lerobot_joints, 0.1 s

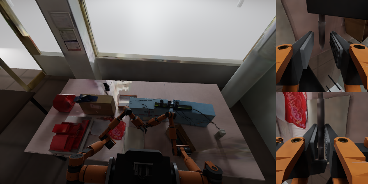R joints 138 -97 -93 -66 33 106 18, 492 -27 201, 1 58 -82, 0 -82 -58, 9. L joints -125 -99 130 -79 -52 95 -49, 445 -18 212, -25 -56 -79, 0 -81 58, 26. Camera -95 13 1419, 66 4 -75, 6 -100 -1
{"right_j1.pos": 138.1, "right_j2.pos": -97.1, "right_j3.pos": -92.6, "right_j4.pos": -65.6, "right_j5.pos": 33.3, "right_j6.pos": 105.7, "right_j7.pos": 18.5, "right_grip.pos": 13, "left_j1.pos": -125.3, "left_j2.pos": -99.3, "left_j3.pos": 130.4, "left_j4.pos": -79.4, "left_j5.pos": -52.3, "left_j6.pos": 94.8, "left_j7.pos": -49.3, "left_grip.pos": 36}

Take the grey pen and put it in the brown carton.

{"right_j1.pos": 138.1, "right_j2.pos": -97.1, "right_j3.pos": -92.6, "right_j4.pos": -65.6, "right_j5.pos": 33.3, "right_j6.pos": 105.7, "right_j7.pos": 18.5, "right_grip.pos": 0, "left_j1.pos": -125.5, "left_j2.pos": -99.0, "left_j3.pos": 130.1, "left_j4.pos": -79.8, "left_j5.pos": -52.7, "left_j6.pos": 95.2, "left_j7.pos": -49.4, "left_grip.pos": 39}
